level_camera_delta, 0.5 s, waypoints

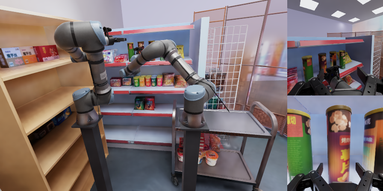R -38 173 1623, 18 0 98, 98 1 -18, 88. L -177 -3 1321, 70 0 72, 72 -1 -70, 87. Camera 237, -3 37 93, 100 7 0

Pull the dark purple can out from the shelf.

R506504534500500499500 L500501499501501500501
